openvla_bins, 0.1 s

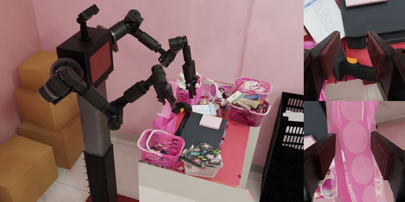R 94 21 1914, 19 49 85, -85 -36 39, 44. L 258 -39 2079, 18 87 46, -49 49 -72, 35. Camera 1321, 0 -83 -56

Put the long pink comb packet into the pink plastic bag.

129 139 141 128 129 129 96 128 128 128 128 128 128 109
